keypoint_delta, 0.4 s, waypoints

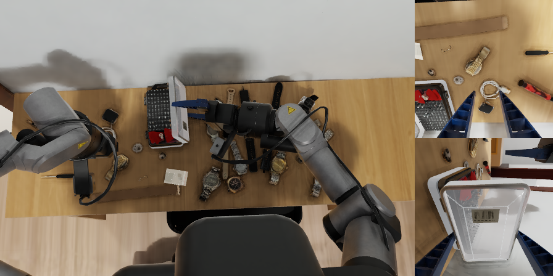R -63 968 310, -95 25 19, -26 -97 -2, 93. L -268 947 196, 0 100 0, -100 0 -4, 36. Camera 1050, 0 97 24, 100 0 0

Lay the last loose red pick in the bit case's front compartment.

R478477496536529503499566500 L500500500504500501495501500
